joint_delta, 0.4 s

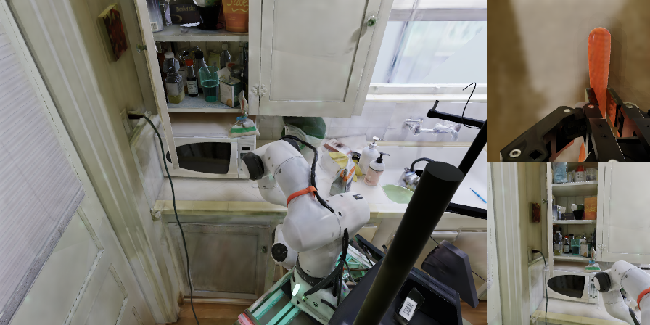R joints -15 77 -9 -124 -139 143 99, 155 -220 -319, -5 -54 -84, -48 75 -45, 16. Camera -235 494 940, 60 -51 -62, -65 -76 0

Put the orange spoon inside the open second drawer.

R490520490530457505504518
